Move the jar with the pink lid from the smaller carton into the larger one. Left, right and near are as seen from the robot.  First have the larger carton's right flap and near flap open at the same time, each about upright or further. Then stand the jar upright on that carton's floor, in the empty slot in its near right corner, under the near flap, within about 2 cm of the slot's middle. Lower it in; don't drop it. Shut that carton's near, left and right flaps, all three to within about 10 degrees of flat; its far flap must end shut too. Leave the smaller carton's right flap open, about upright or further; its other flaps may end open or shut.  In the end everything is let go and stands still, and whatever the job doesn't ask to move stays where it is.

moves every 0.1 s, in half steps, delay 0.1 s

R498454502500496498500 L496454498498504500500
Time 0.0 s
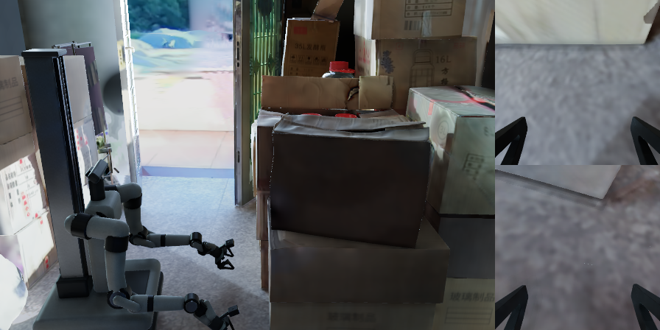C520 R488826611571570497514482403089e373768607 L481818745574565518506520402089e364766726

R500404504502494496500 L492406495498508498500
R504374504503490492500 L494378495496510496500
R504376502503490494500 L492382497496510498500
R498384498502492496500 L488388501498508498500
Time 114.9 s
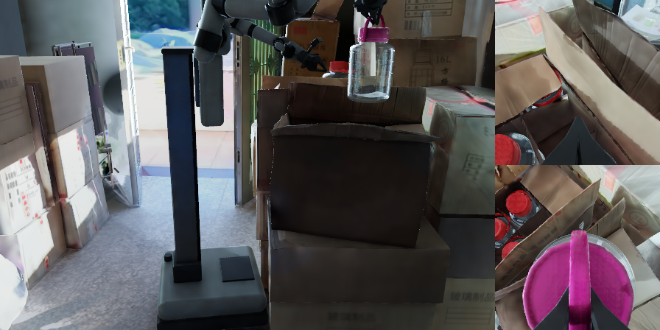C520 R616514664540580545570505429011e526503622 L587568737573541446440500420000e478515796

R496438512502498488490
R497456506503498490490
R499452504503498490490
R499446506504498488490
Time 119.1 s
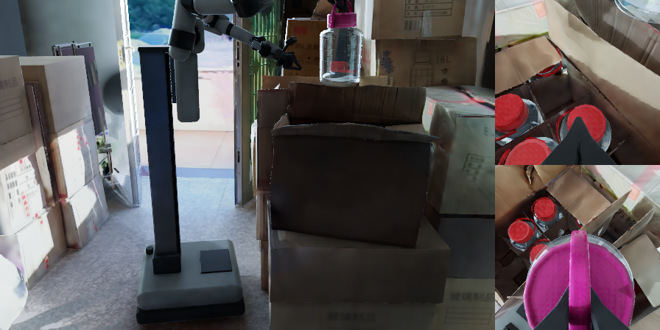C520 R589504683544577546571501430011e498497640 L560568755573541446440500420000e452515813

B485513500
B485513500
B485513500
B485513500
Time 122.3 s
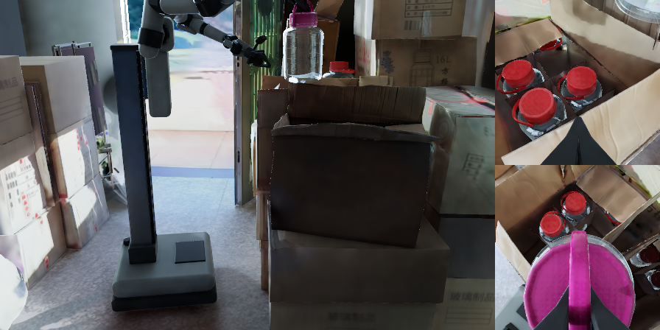C520 R555504705544577546571501430011e464497662 L526568776573541446440500420000e418515835

B486513500
B485513500
B485513500
B485513500
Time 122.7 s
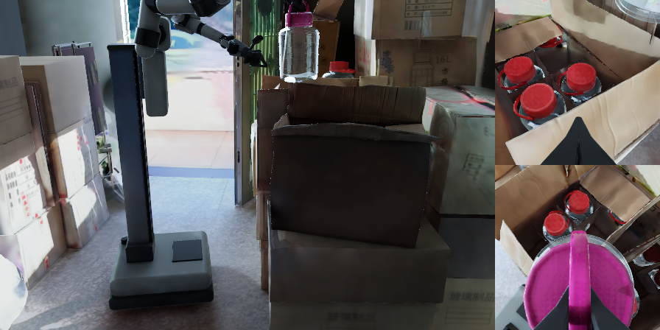C520 R551504707544577546571501430011e460497665 L522568779573541446440500420000e414515837

B485513500
B485513500
B485513501
B485513501
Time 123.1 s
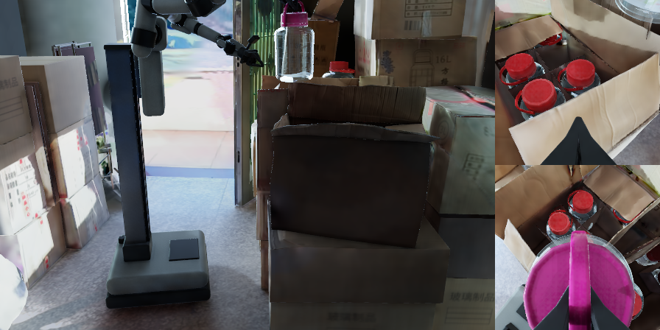C520 R547504710544577546571501430011e456497667 L518568782573541446440500420000e409515840

B485513500
B485513500
B485513500
B485513500
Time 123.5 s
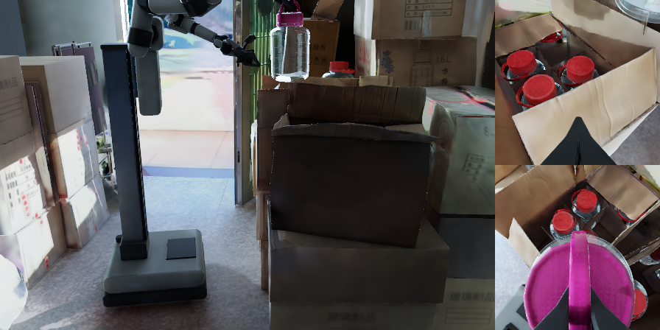C520 R542504713544577546571501430011e451497670 L514568784573541446441500420000e405515843

B489510500
B493507500
B496503500
hold
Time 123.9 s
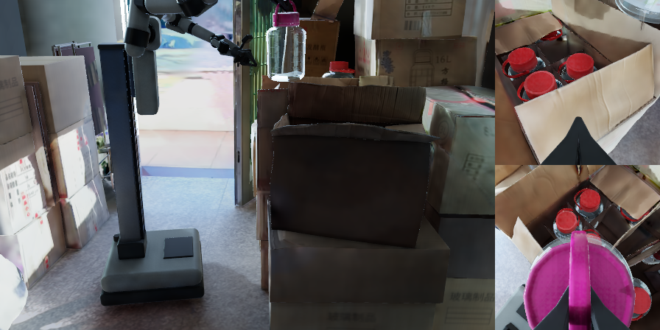C520 R539504715544577546571501430011e448497672 L511568787573541446441500420000e402515845

hold
hold
hold
hold
hold
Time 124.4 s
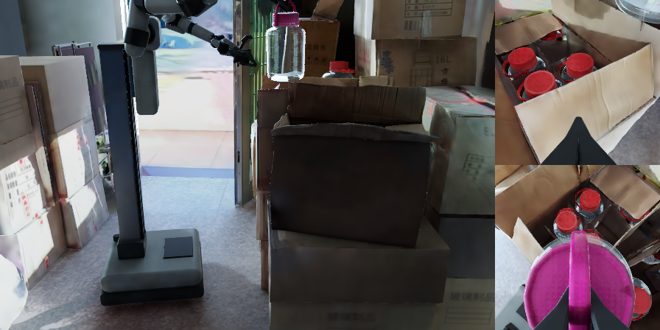C520 R539504715544577546571501430011e448497672 L510568787573541446441500420000e402515845

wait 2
L526510487505498509500
L552520477510496516500
L568516465512496516500
L549498469507500507500
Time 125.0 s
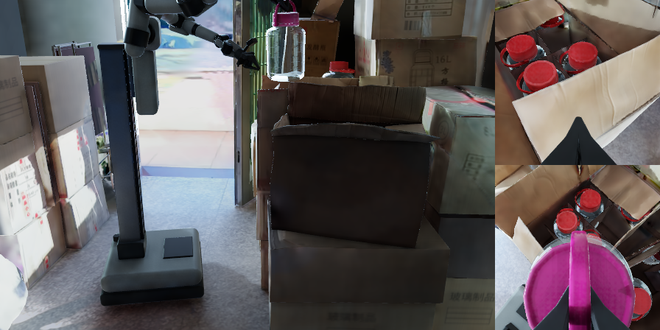C520 R539504715544577546571501430011e448497672 L516573785571550450442500418000e408518843

L547504470505500509500
L556516476510498516500
L567516467512496518500
L546500462505500509500
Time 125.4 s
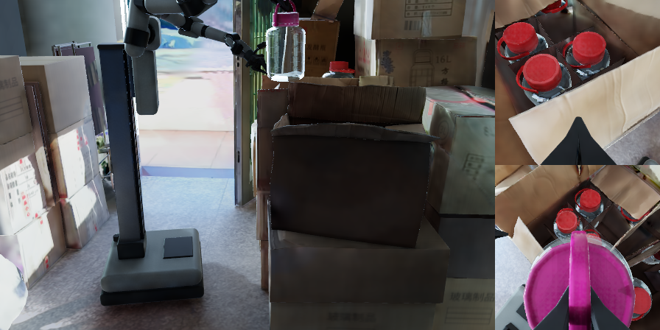C520 R539504715544577546571501430011e448497672 L526578781566560455444500417000e419522837

L547500464505500509500
L556516474510498514500
L567514465512498516500
L544500460507502509500
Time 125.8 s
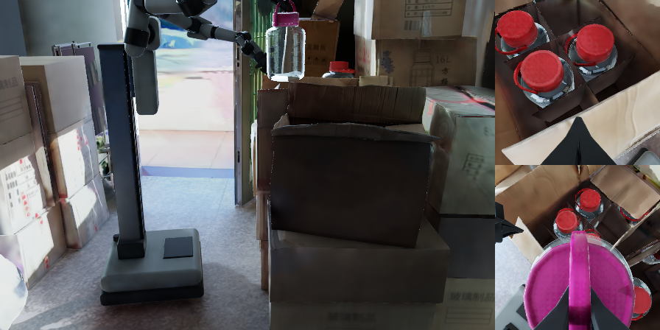C520 R539504715544577546571501430011e448497672 L536582777561569460446499416000e431524827

L545504464509500509500
L554516471512498514500
L563518464512498516500
L532532456508502515500
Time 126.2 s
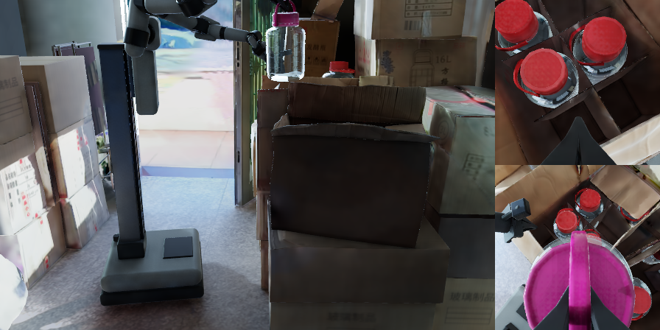C520 R539504715544577546571501430011e448497672 L546586773554577467448501415000e442525812

L507550467508502513500
L484564486508502513500e510526469
L474570500508500513500e504530488
L453534504503500508500
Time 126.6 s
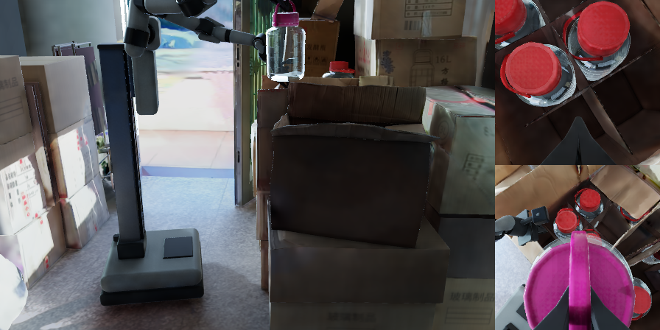C520 R539504715544577546571501430011e448497672 L548595768547584472447501415000e447526800

L437490499498502500500
L429474502496504497500
L428486522499504496500
L426490524497506494500
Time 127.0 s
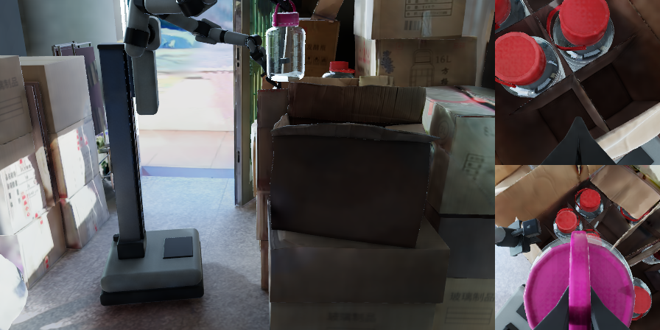C520 R539504715544577546571501430011e448497672 L537592765548582468444501417000e441528812

L426496524495506493500
L422506522495504495500
L419512519495504495500e438508566
L418518521495506495500e439508560
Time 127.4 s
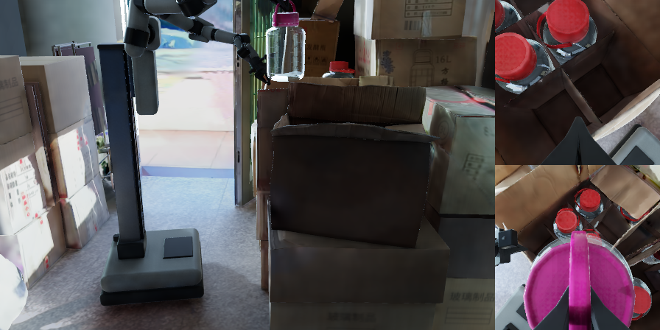C520 R539504715544577546571501430011e448497672 L524588766552576461439501421000e431527826

L419530519493506495500
L419538517495506495500
L419542517496506497500
L419552517496508497500
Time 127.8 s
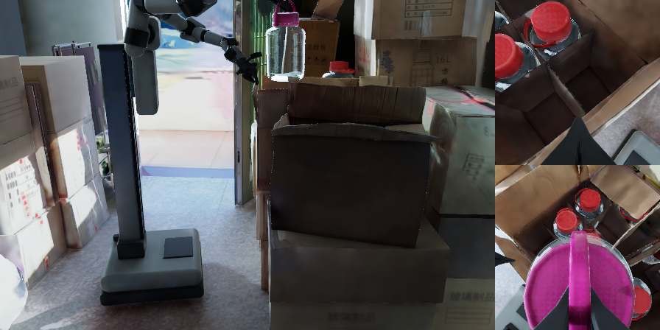C520 R539504715544577546571501430011e448497672 L510588766555569453435501424000e420527836

L419558515495508495500
L425554514493506495500
L427564514492506499500
L436558507491508495500
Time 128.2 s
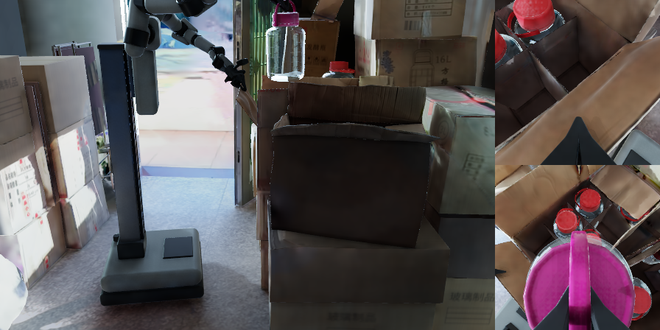C520 R539504715544577546571501430011e448497672 L496597768556564447431501428000e410528842

L445548501491510491500
L447518521491504493500
L452486544489498492500
L474480541495498493500e455476516
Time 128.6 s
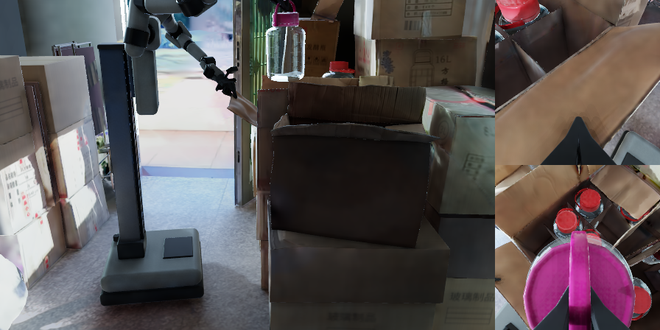C520 R539504715544577546571501430011e448497672 L486603771557557441428499430000e402529845

L486466555495492493500e454464514
L486444569489488490500
L496444588491484489500
L508464586495484491500
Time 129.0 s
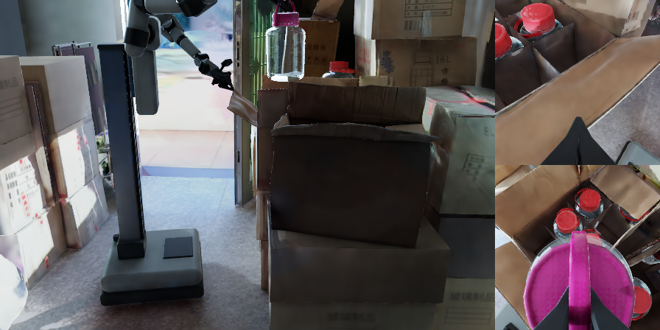C520 R539504715544577546571501430011e448497672 L482596782564550441433499426000e393521847

L515470569493486491500
L511478550497490494500
L506488545499492496500
L507486539495492495500
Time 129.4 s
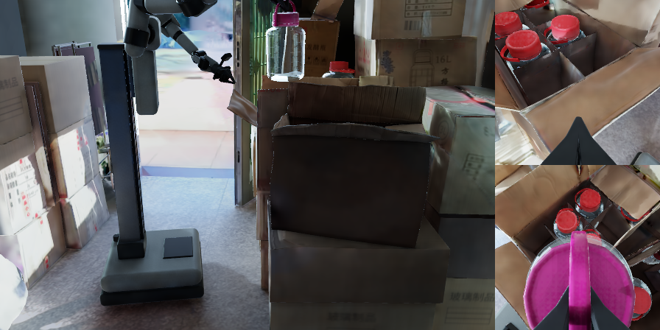C520 R539504715544577546571501430011e448497672 L484590793571544445438501421000e388515848

L508488542496492497500
L507490533496494497500
L507490525497494495500
L505492523498494498500
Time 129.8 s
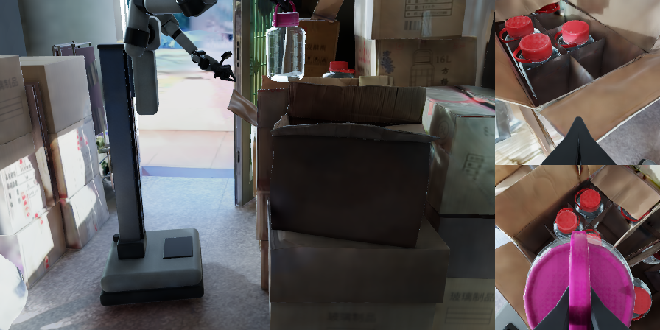C520 R539504715544577546571501430011e448497672 L485588799574540447442500419000e387514848

L505494521
L505492521498496498500
L507490519
L505492519498496498500
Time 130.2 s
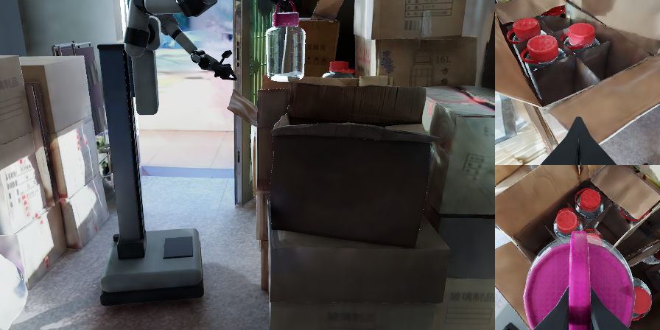C520 R539504715544577546571501430011e448497672 L486587803576539448444500417000e386513848

L504494515
L503496508
L501498506
L501498504
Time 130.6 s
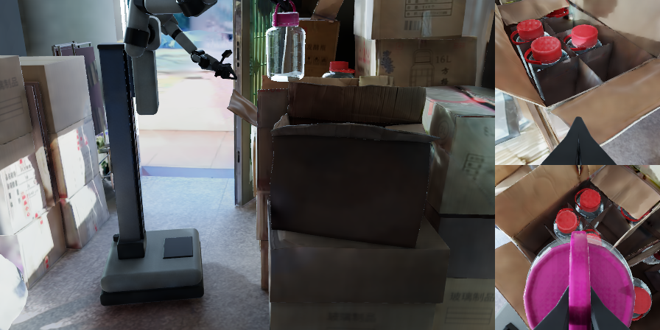C520 R539504715544577546571501430011e448497672 L486587804577538449445499417000e386513848

L501498504
L501498504
L503496505
L502498502
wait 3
R496498530500496500490
R492498559500492500490
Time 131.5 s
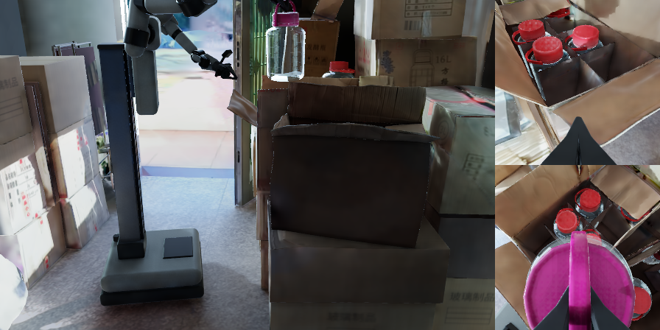C520 R539504715544577546571502430011e448498673 L486587805577538449445499416000e386513848

R492498557500492500490
R490502561500490500490
R487510565498490500490
R490508545498494498490
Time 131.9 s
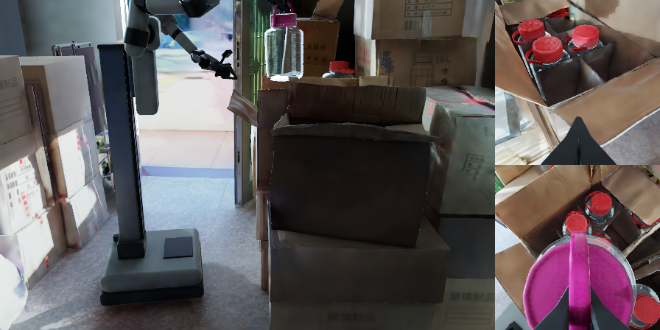C520 R538505725541577549575503434011e450499676 L486587805577538449445499416000e386513848

R488530543500492500490
R489552533500492500490e508532487
R492556527500492502490e504528486
R494564517500492502490
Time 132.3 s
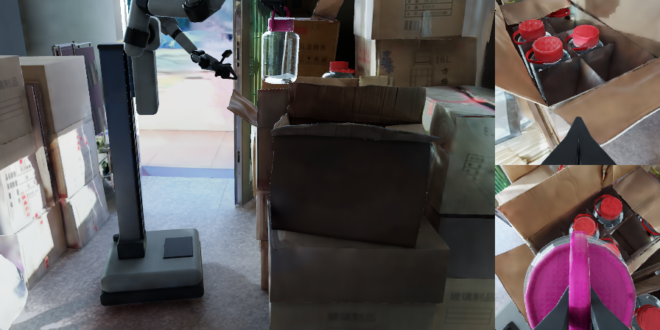C520 R535511734538577551579502439011e452504676 L486587805577538449445499416000e386513848

R501564504500494498490
R499560504502494498490
R500566502500494500490
R500568500500494500490e493532475
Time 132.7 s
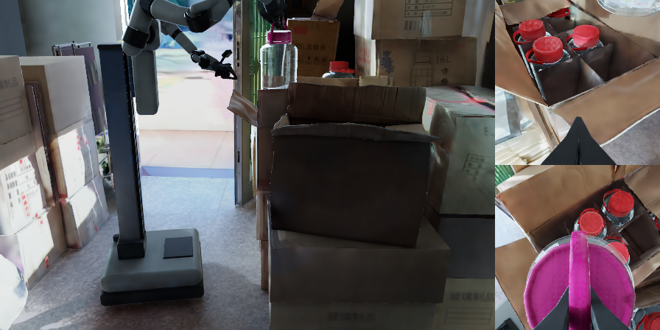C520 R534524736535578552582502442011e453512673 L486587805577538449445499416000e386513848

R502560502502494498490e491524477
R500564500500494500490
R500570500500494498490
R497566504500492498490
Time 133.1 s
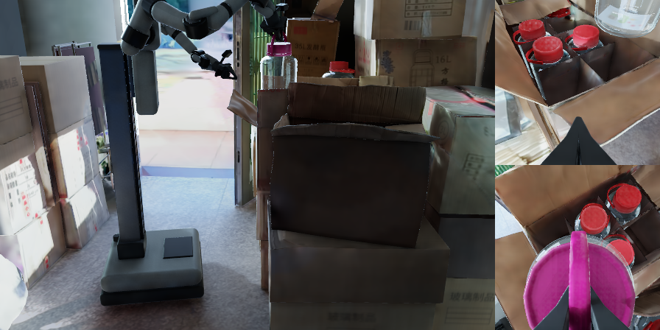C520 R534537736533577554584502446011e452518669 L486587805577538449445499416000e386513848

R497568506
R497568504500500500490
R499564506500506498490
R499560506502508500490
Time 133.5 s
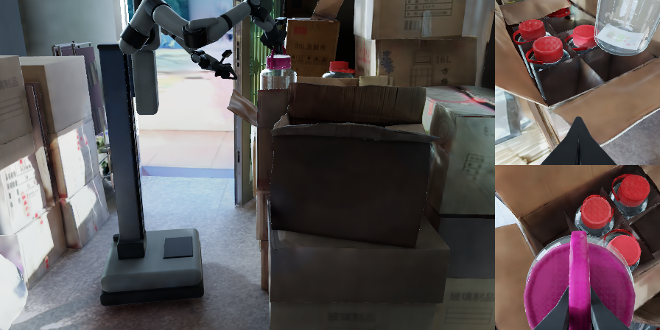C520 R534551735533578553584501446011e451526667 L486587805577538449445499416000e386513848

R499550510504510501490e496538499
R496544514504508499490e496534501
R496544516502508498490
R496552514502508498490
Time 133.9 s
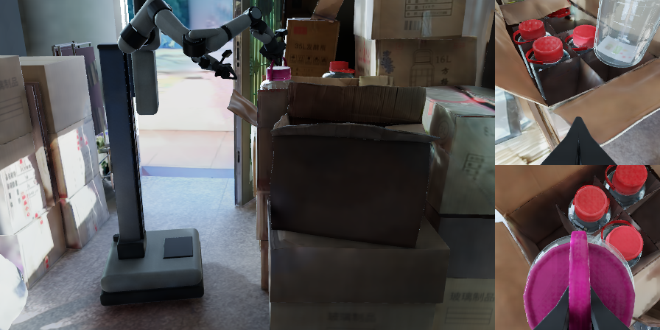C520 R535562734537578550580501440011e450535667 L486587805577538449445499416000e386513848

R494554515504508501490
R494550515504508501490
R496546518504510499490
R495544520504512499490
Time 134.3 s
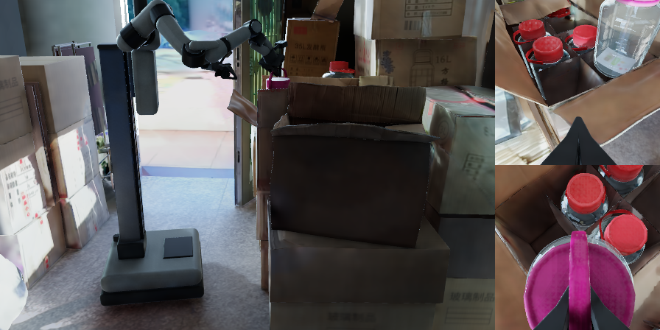C520 R535574734540579547575501434011e449544668 L486587805577538449445499416000e386513848

R493550519504516499490e491552519
R491558521504520501490e488558527
R493560521504524499490
R495560523504526499490
